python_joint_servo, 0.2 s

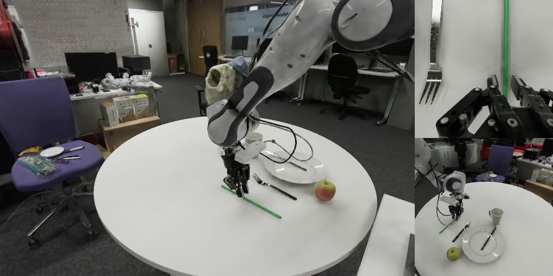R joints 6 41 -5 -105 3 125 -1, 534 11 22, -37 -3 -93, -2 100 -2, 28. Camera 174 563 555, 63 -65 -43, -72 -69 -2
arm.servo_j([0.111, 0.716, -0.092, -1.839, 0.050, 2.185, -0.024])
arm.gripper.move(0.028)

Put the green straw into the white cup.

arm.servo_j([0.100, 0.726, -0.079, -1.841, 0.071, 2.222, -0.035])
arm.gripper.move(0.027)
